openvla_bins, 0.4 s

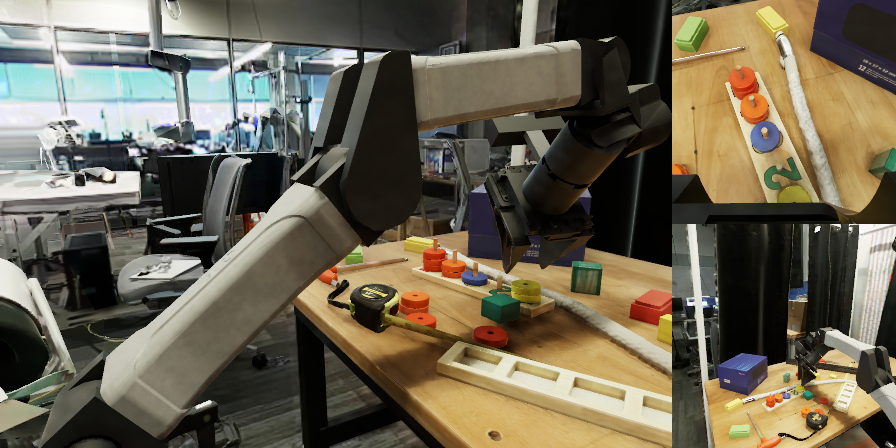R 246 51 566, -8 54 84, 98 -10 16, 48. Camera 234, -2 -98 -20

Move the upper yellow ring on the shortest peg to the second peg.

128 131 129 128 128 130 166
